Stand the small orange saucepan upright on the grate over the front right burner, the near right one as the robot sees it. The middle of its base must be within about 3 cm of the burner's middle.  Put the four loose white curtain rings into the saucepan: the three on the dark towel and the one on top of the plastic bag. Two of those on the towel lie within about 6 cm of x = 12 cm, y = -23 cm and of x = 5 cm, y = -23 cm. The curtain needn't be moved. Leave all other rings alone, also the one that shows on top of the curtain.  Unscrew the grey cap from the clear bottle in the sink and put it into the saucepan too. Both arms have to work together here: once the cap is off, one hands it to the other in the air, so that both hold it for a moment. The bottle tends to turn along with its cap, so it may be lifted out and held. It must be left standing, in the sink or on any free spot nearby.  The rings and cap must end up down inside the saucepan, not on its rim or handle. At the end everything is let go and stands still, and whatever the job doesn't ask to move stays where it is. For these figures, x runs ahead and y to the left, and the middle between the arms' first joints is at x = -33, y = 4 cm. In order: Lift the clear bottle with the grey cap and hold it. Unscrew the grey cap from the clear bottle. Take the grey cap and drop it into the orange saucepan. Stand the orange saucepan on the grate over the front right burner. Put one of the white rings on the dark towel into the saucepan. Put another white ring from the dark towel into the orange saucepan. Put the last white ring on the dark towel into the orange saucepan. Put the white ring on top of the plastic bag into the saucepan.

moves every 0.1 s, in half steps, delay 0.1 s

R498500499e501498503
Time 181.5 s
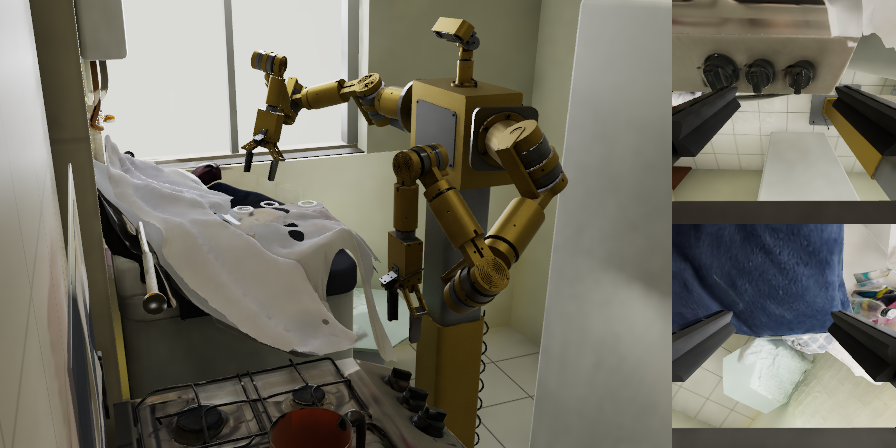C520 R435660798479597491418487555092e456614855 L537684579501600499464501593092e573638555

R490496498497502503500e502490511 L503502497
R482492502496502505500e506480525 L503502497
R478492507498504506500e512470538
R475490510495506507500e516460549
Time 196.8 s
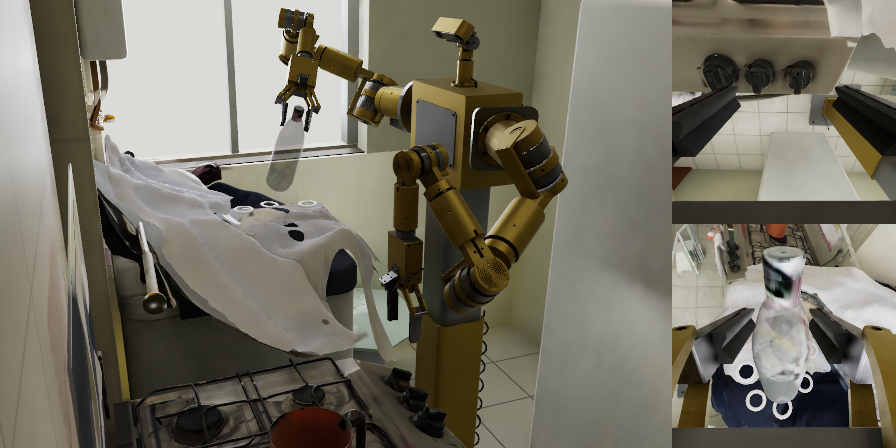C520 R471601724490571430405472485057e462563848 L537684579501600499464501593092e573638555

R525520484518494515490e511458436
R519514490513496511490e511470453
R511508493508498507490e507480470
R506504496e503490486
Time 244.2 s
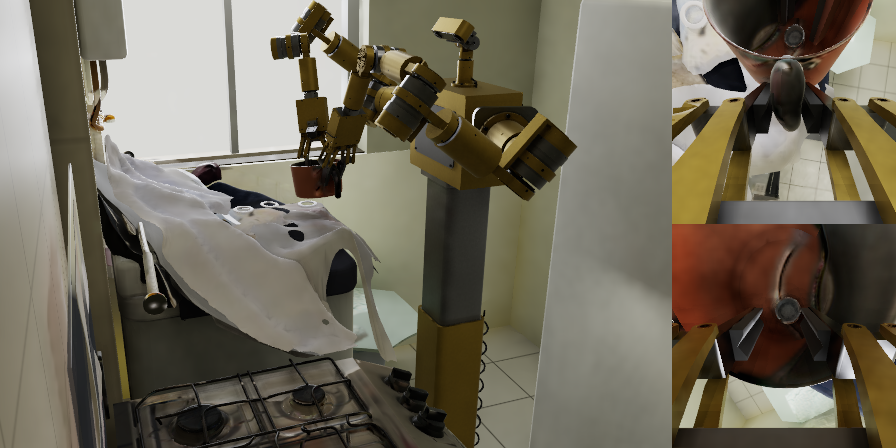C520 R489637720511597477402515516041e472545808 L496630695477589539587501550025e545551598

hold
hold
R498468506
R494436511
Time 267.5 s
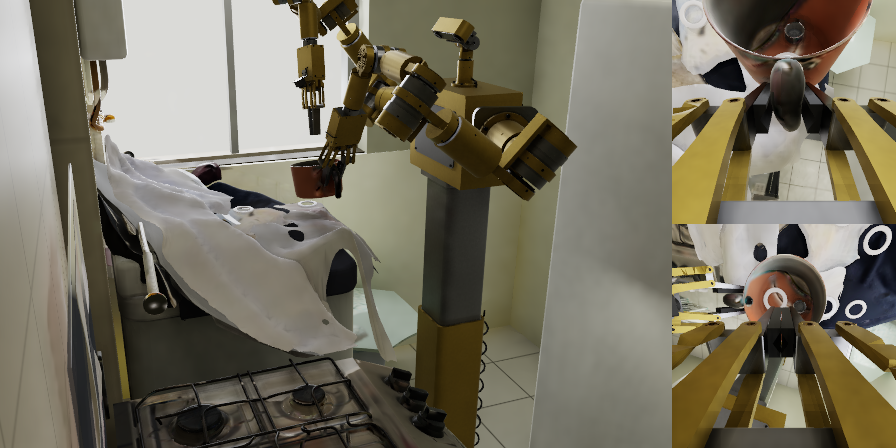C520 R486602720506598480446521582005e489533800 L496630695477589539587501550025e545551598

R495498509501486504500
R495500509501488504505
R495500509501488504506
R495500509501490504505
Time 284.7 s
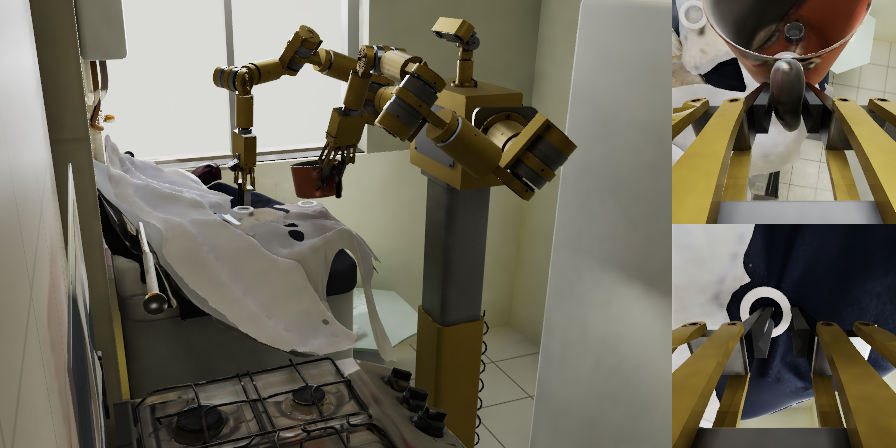C520 R431664741495600505449493586018e465563796 L496630696477589539587501550025e545551598

R500504500
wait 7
R500498500
R499496502
hold
hold
hold
hold
hold
hold
R499500502498500499500
R497500503
R496498505
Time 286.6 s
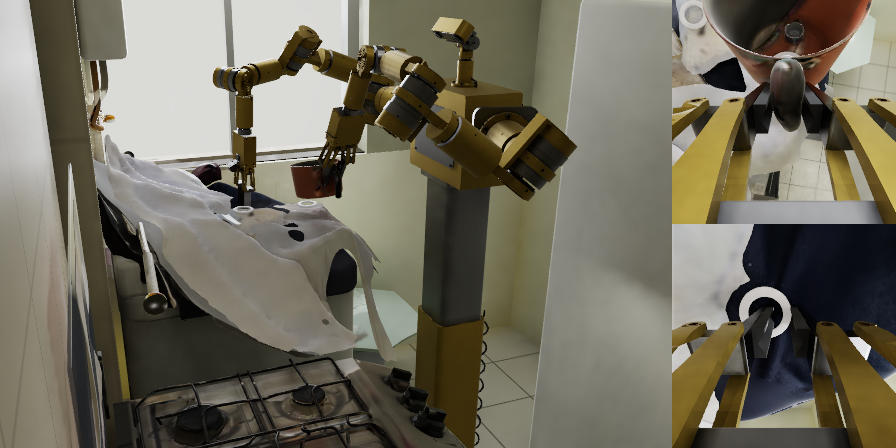C520 R431665741496600504449494586018e464563797 L496630696477589539587501550025e545551598

hold
hold
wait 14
R500496500500500500506
R500494500500500500506
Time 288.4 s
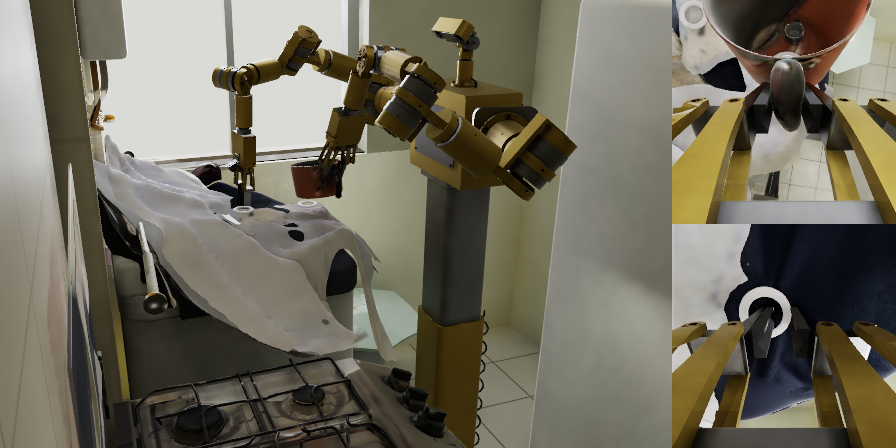C520 R431665742496600504449495586019e464563798 L496630696477589539587501550025e545551598

R499496502500500500505
R497498503
R497498503
R497498503
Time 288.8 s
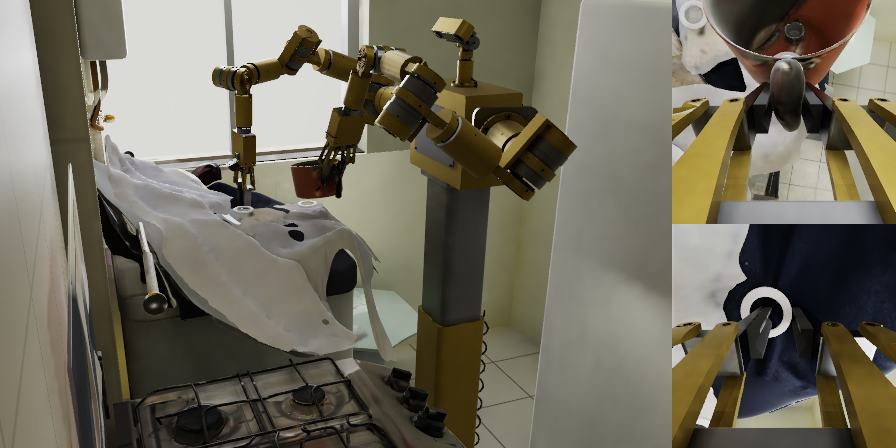C520 R431664742496600504449495586023e464563798 L496630696477589539587501550025e545551598

hold
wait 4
R497500501
R497502503
R497504503
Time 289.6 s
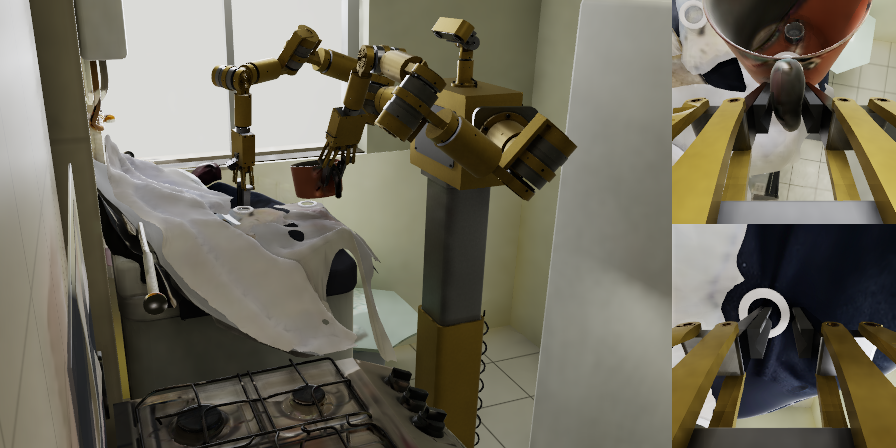C520 R430664743496600504449495586023e464562798 L496630696477589539587501550025e545551598

R499504504
R499504502
R500504500
hold
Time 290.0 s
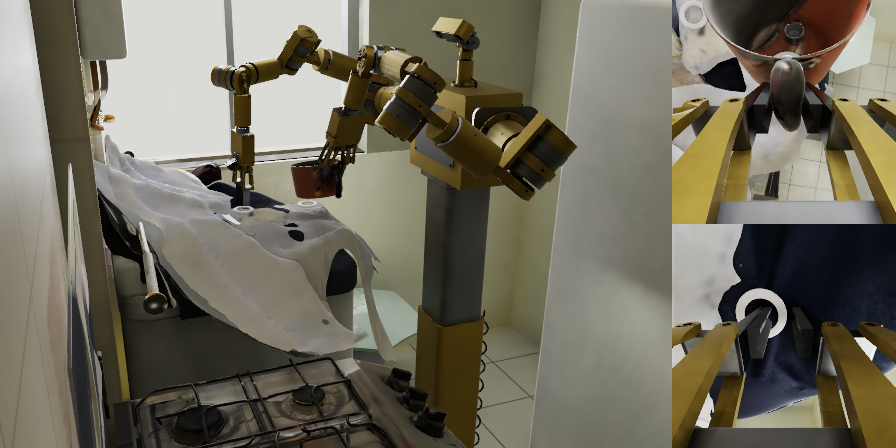C520 R430664743496600504449495586023e464563799 L496630696477589539587501550025e545551598

hold
hold
R499506502
R499508502
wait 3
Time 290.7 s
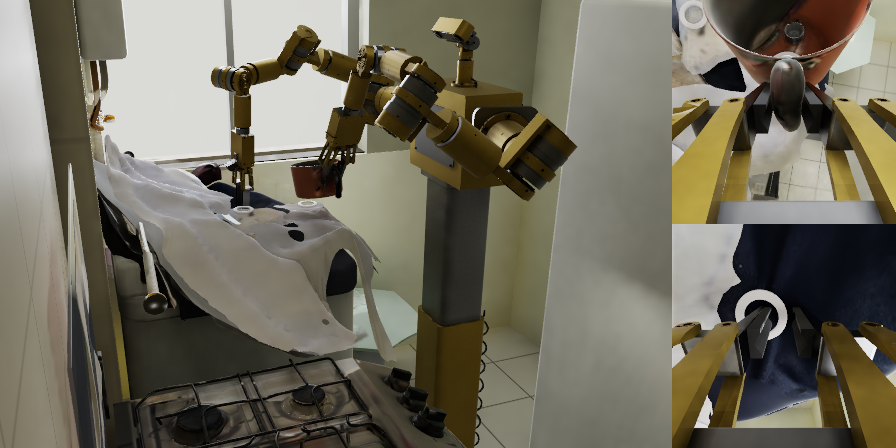C520 R430665743496600504449495586023e464563799 L496630696477589539587501550025e545551598

hold
R500500500
hold
hold
hold
hold
R500498500
R500496500
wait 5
R503502499500500500495
R503504499500500500495
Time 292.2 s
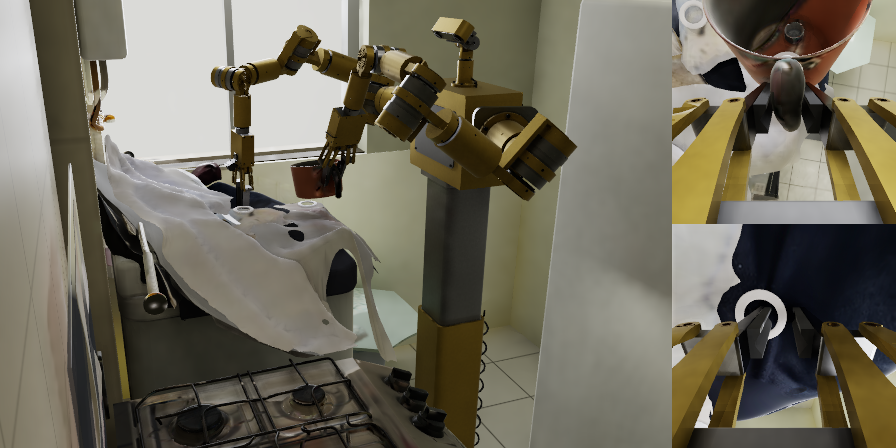C520 R429665743496600504449495586023e464563799 L496630696477589539587501550025e545551598

R502502501500500500495
hold
hold
hold
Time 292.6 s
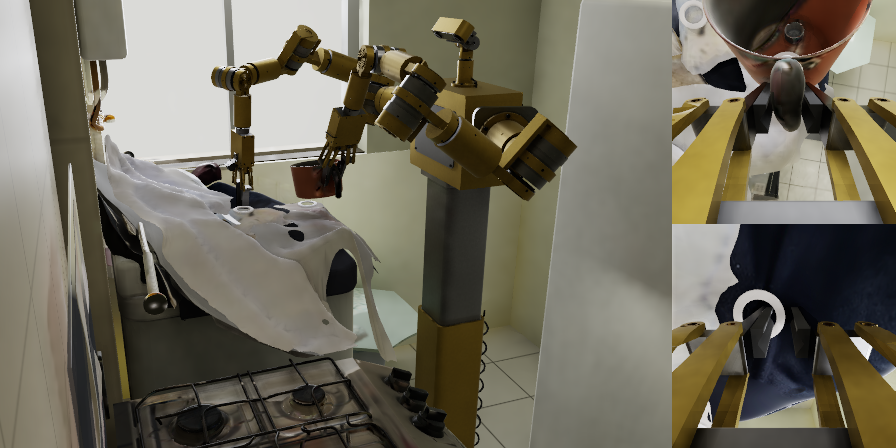C520 R429665744496600504449494586019e464563799 L496630696477589539587501550025e545551598

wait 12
R500500500500500500481
R500500500500500500481
R500500500500500500490
R500502500500500500491
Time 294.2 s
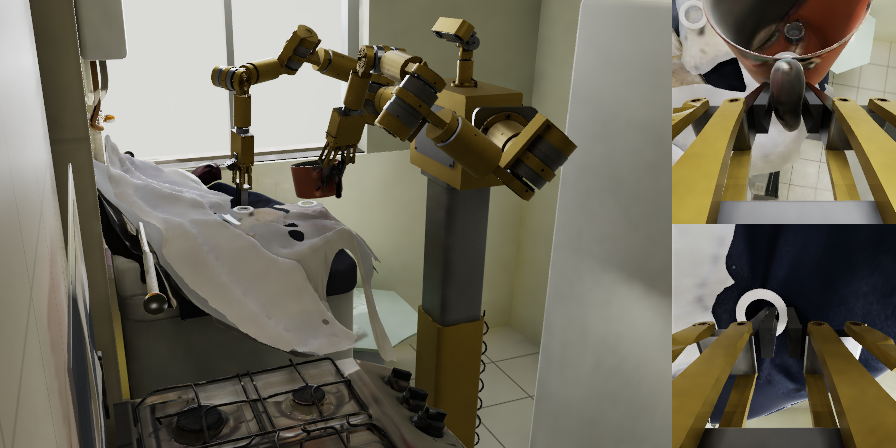C520 R429665744495600505450493586010e464562799 L496630696477589539587501550025e545551598

R501502498500500500491
R501468498494500500491
R501434498485500499491
R509412493482500498491
R521406490482500496491
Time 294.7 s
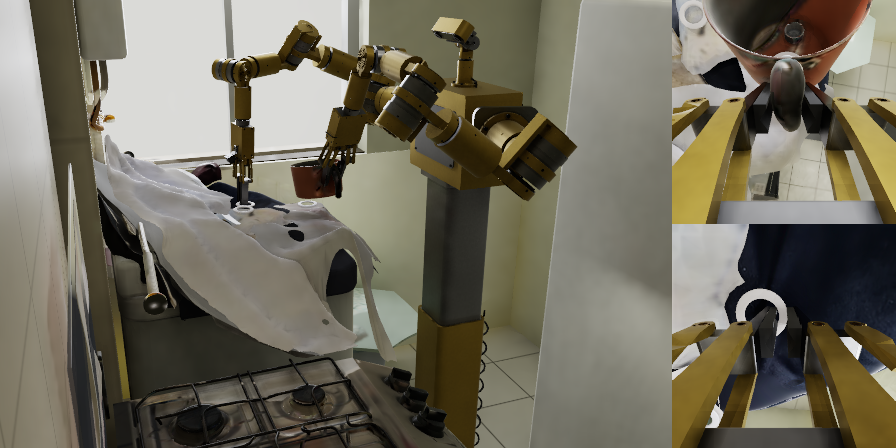C520 R430657744496600499450499586010e464558804 L496630696477589539587501550025e545551598

R544412480485500494491
R560420471489500496491
R567424467489498496491
R569426468489498494491
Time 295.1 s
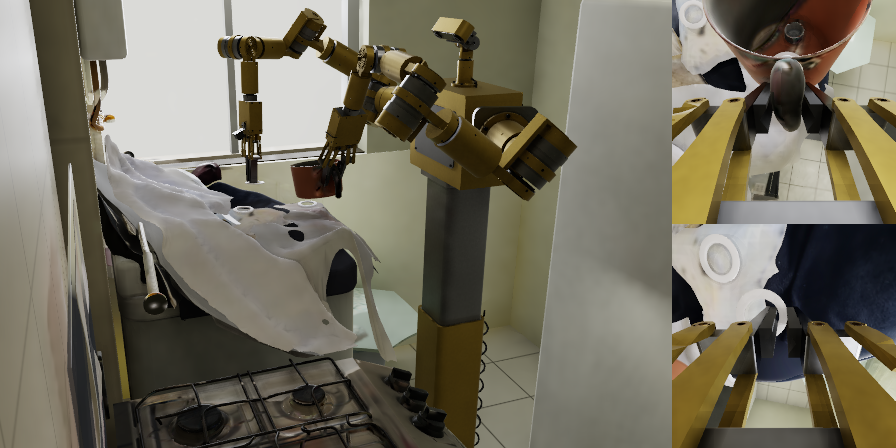C520 R440640740501599489450510586010e467550810 L496630696477589539587501550025e545551598

R569424468489500494491
R570426466489500494491
R572428467491498495491
R574432467492498497491
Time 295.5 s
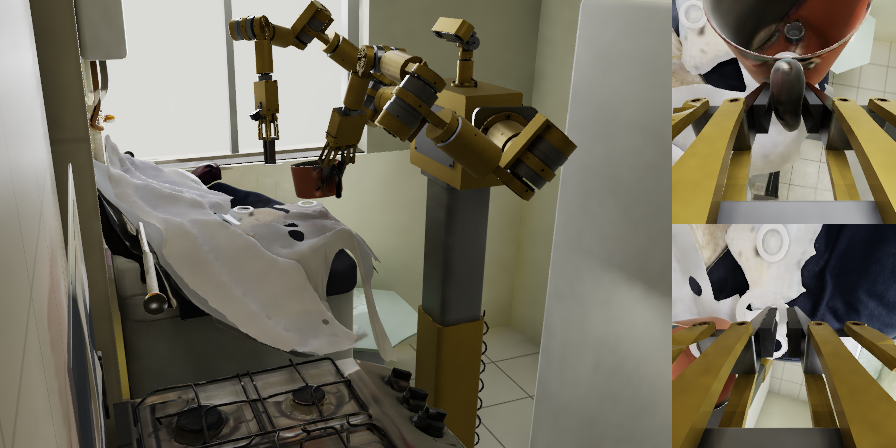C520 R454625733506598482451519585010e472544812 L496630696477589539587501550025e545551598

R577436464
R581440464
R582442462
R582442462
